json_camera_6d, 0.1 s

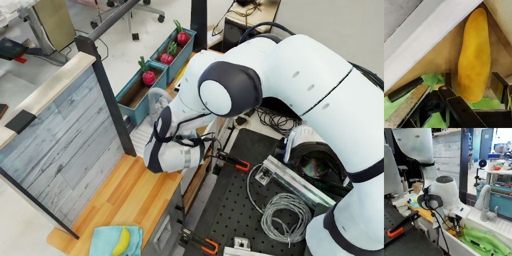R -92 133 1133, -19 49 85, -92 22 -34, 50. Camera 915, 0 -61 -79
{"arm": {"position": [-0.092, 0.133, 1.133], "rotation": [0.353, 0.842, -0.409, -0.916, 0.220, -0.337], "gripper": 0.050}}

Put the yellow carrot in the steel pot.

{"arm": {"position": [-0.092, 0.133, 1.133], "rotation": [0.353, 0.841, -0.411, -0.916, 0.220, -0.337], "gripper": 0.045}}
